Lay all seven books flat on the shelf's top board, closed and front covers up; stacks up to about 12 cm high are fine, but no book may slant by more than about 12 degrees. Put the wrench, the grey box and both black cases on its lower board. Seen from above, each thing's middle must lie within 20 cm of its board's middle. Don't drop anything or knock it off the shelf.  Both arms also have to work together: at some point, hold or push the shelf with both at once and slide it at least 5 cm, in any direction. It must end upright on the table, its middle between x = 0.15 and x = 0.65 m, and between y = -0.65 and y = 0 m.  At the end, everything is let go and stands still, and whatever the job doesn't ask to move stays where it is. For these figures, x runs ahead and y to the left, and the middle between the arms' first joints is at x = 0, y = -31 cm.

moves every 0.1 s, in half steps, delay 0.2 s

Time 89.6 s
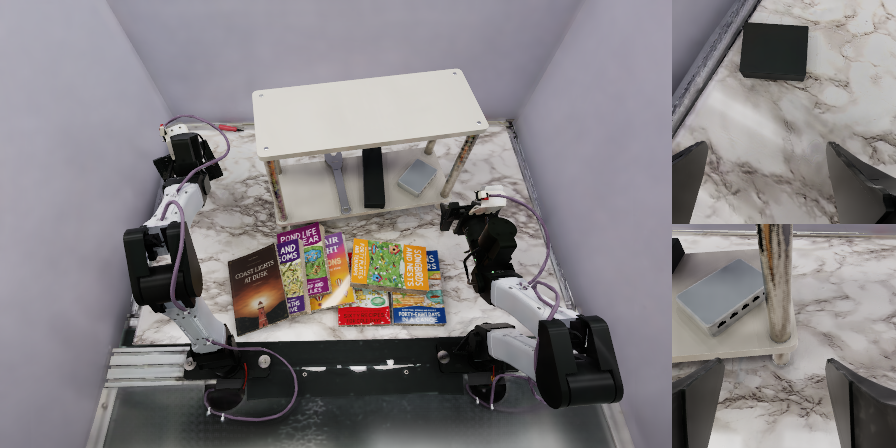C561 R578701379491512599600500509078 L400705404456554571585501552086

L464522575506512502500
L469524563506512502500
L476518556506512502500
L480514558509512501500
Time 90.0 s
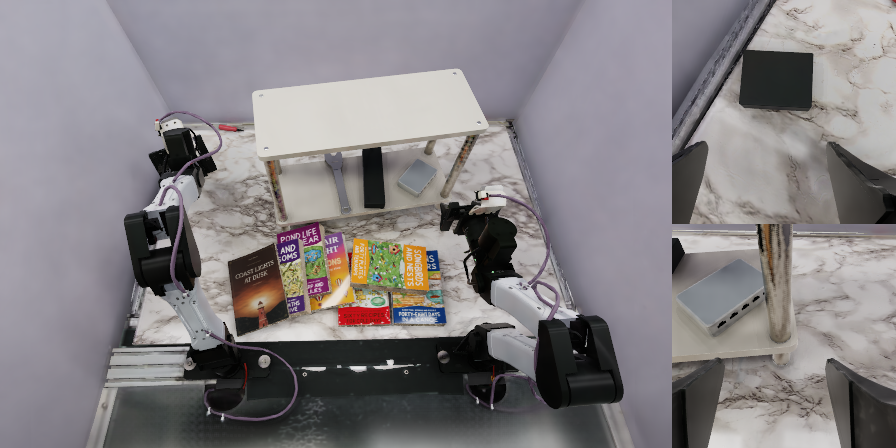C561 R578701379491512599600500509078 L394709412457553573586501551086

L478514553506510502500
L484516544504510500500
L487512539504510500500
L488510537504508500500
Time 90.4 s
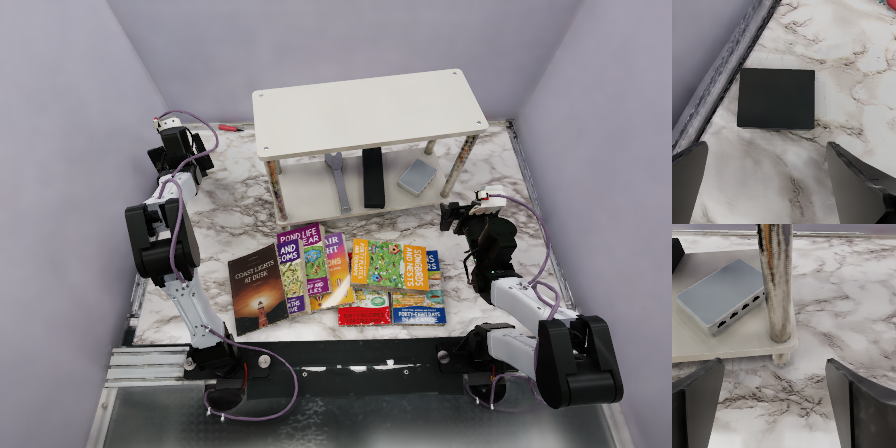C561 R578701379491512599600500509078 L391712418458552574587501549086

L487510535504508500500
L487512535504508500500
L488514533504508500500
L491512530504508500500
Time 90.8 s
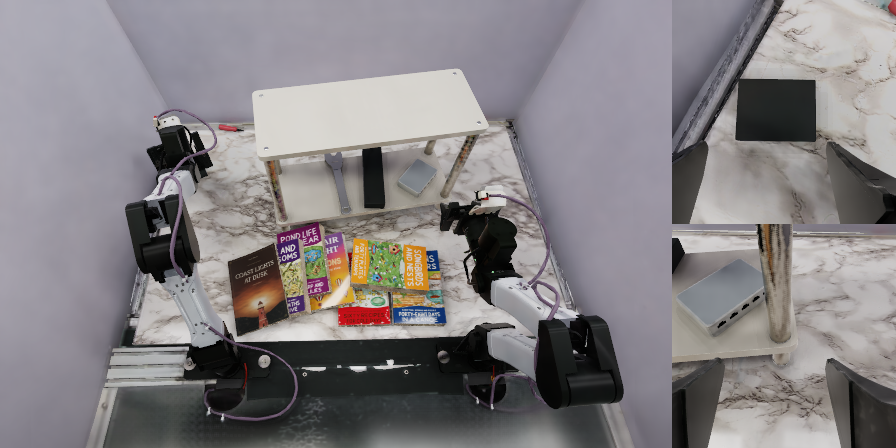C561 R578701379491512599600500509078 L389713420458551575588501548086

L493508526504508500500
L495504523504506500500
L496502521503506499500
L496502521503506499500
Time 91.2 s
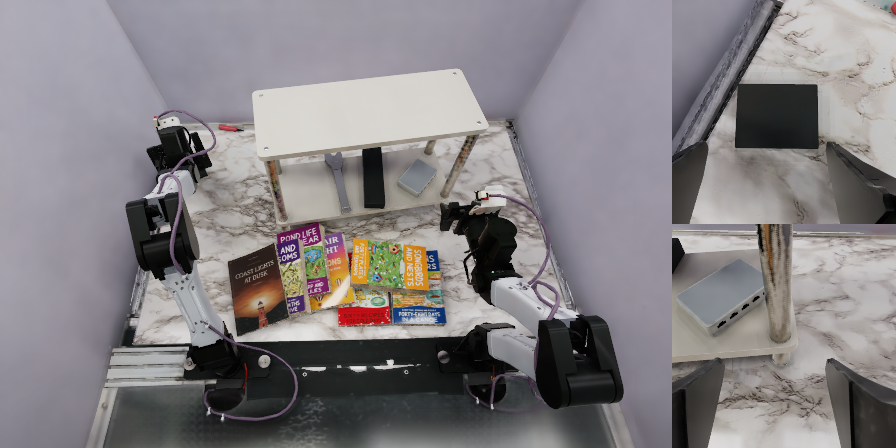C561 R578701379491512599600500509078 L388715421459551576588501547086

L496504521503506499500
L498508515
L500508507
L501502503
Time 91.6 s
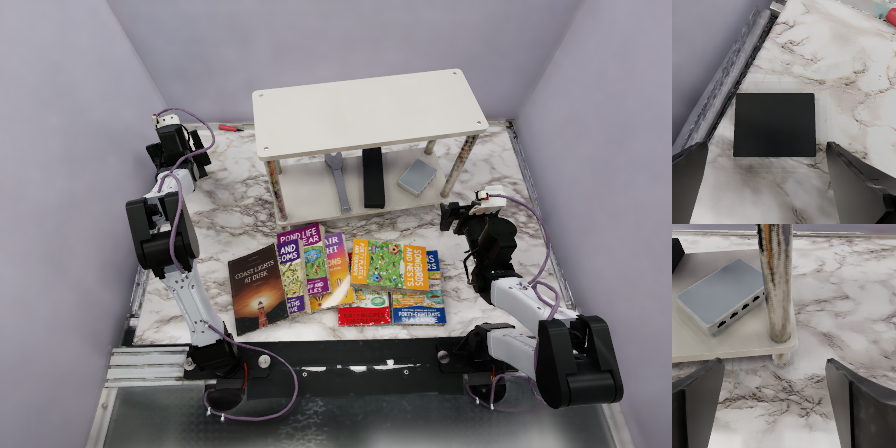C561 R578701379491512599600500509078 L388714424460550577589500546086

L501496503
L501494503
L499496502
hold
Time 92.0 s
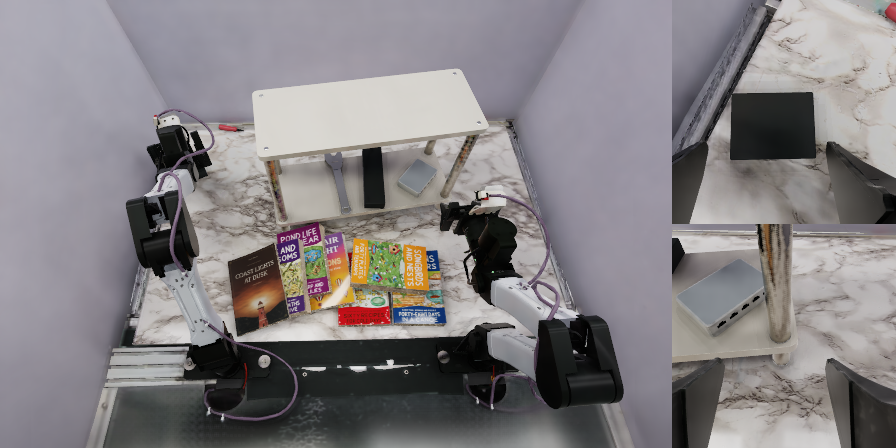C561 R578701379491512599600500509078 L388716424461550577589500545086

hold
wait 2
L495516504504498493500
L491532511506498487500
L488546516509498482500
